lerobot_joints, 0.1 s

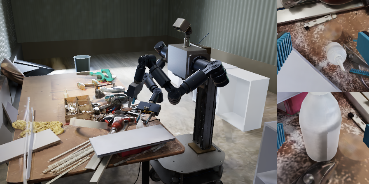R joints 141 -110 -17 61 -14 -45 -90, 421 182 82, 65 63 -43, 69 -72 0, 69. L joints -148 -91 136 -90 -42 113 -18, 509 208 234, 20 -17 -96, -67 -74 -1, 58. Camera 994 1677 881, -32 -88 -34, -94 34 0
{"right_j1.pos": 141.1, "right_j2.pos": -110.1, "right_j3.pos": -17.0, "right_j4.pos": 61.2, "right_j5.pos": -13.6, "right_j6.pos": -45.2, "right_j7.pos": -89.9, "right_grip.pos": 75, "left_j1.pos": -147.6, "left_j2.pos": -91.4, "left_j3.pos": 135.7, "left_j4.pos": -90.1, "left_j5.pos": -41.5, "left_j6.pos": 112.8, "left_j7.pos": -17.9, "left_grip.pos": 63}

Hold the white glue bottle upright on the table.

{"right_j1.pos": 141.1, "right_j2.pos": -110.8, "right_j3.pos": -17.2, "right_j4.pos": 59.5, "right_j5.pos": -13.8, "right_j6.pos": -44.2, "right_j7.pos": -89.4, "right_grip.pos": 75, "left_j1.pos": -147.0, "left_j2.pos": -91.0, "left_j3.pos": 136.2, "left_j4.pos": -90.7, "left_j5.pos": -42.5, "left_j6.pos": 113.5, "left_j7.pos": -16.3, "left_grip.pos": 61}
